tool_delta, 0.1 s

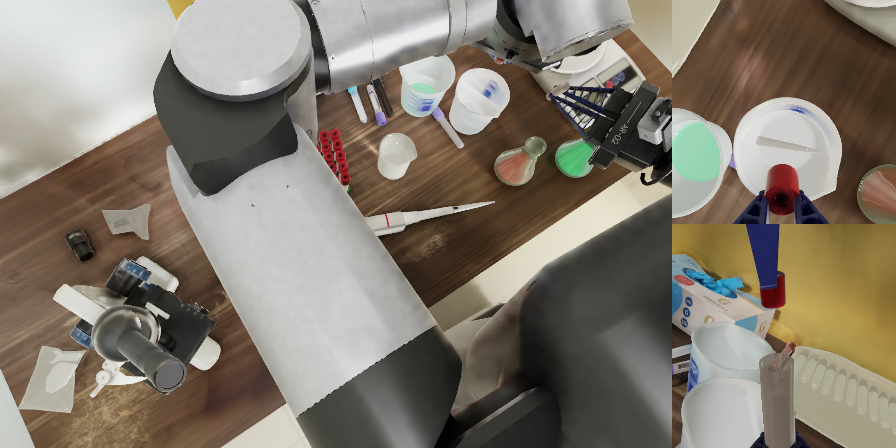R 316 599 351, -82 9 56, 50 -36 79, 10. L 225 556 384, 20 90 39, 89 0 -45, 14. Camera 759, 0 97 26, 100 0 0

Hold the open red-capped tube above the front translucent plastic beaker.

R500500476500500500490 L480502542500499499486
